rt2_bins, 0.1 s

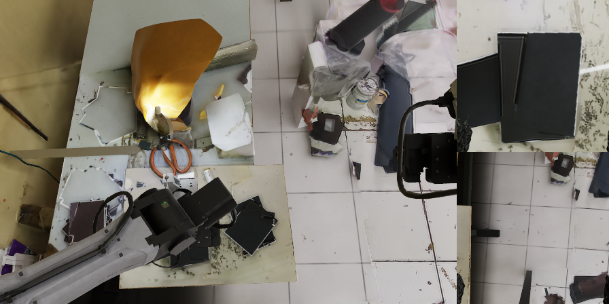R 271 -348 305, 46 3 -89, 1 -100 -2, 94. L 211 52 90, 17 3 -98, 3 -100 -3, 90. Camera 74 -30 799, 40 -2 -92, -4 -100 0

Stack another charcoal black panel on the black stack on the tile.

0 128 128 128 128 128 128 0 129 127 123 127 128 128 11
